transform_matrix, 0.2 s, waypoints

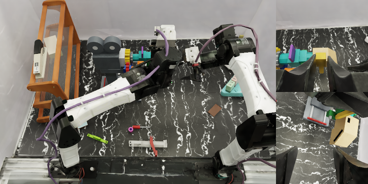R 320 -137 281, 10 87 -49, 89 15 44, 66. L 355 -61 349, 99 -6 -15, -5 -100 2, 18. Camera -172 -4 921, 52 4 -85, 2 -100 -4
right matrix: -0.453 0.886 0.099 0.320 0.475 0.146 0.868 -0.137 0.754 0.440 -0.487 0.281; gripper: 0.066
left matrix: 0.149 -0.055 0.987 0.355 0.015 -0.998 -0.058 -0.061 0.989 0.023 -0.148 0.349; gripper: 0.018

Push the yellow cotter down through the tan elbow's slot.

right matrix: -0.416 0.904 0.097 0.324 0.515 0.146 0.845 -0.147 0.750 0.401 -0.526 0.270; gripper: 0.067
left matrix: 0.054 -0.022 0.998 0.371 0.019 -1.000 -0.023 -0.053 0.998 0.020 -0.053 0.360; gripper: 0.000
